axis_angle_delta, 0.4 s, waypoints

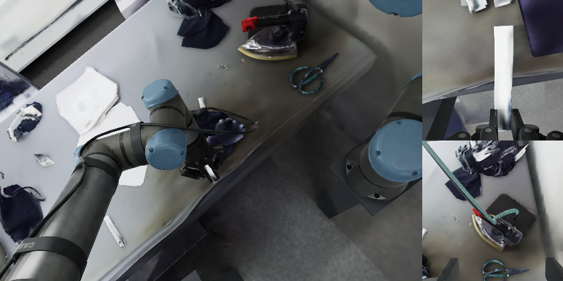R 374 -373 428, 48 -2 -88, -2 -100 2, 88. L 245 38 65, -41 6 -91, -14 -99 0, 17. Camera -1 -1 864, 39 -2 -92, -56 -80 -22

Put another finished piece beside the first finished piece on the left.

left position: -1.6 0.3 1.7; rotation: 0.16 0.98 0.09 4.0; gripper: 0.0
